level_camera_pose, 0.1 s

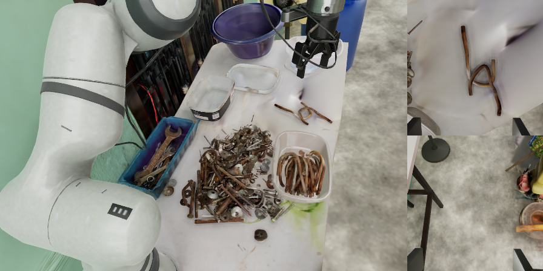R 496 305 311, 18 88 45, 95 -3 -32, 88. L 230 528 700, -10 99 -10, 84 14 53, 88. Camera 702, -12 72 68, 99 16 0
R624576328518588545595497468088 L557632425490599490584514553088

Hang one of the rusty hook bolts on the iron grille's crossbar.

L562641425493598482576517563088
